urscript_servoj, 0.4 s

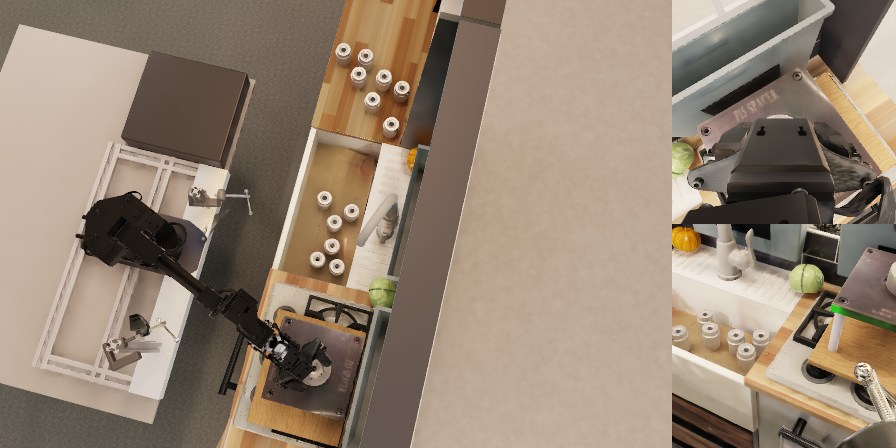R joints -24 5 11 -2 42 11, 364 -158 184, 51 -25 -83, -53 -84 -7, 48. Camera 399 -114 1241, -5 20 -98, 97 24 0
servoj([-0.4119, 0.0792, 0.1850, -0.0338, 0.7312, 0.1939])
rq_move(7)

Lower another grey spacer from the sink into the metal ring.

servoj([-0.4105, 0.0575, 0.3124, -0.0046, 0.5411, 0.0228])
rq_move(0)
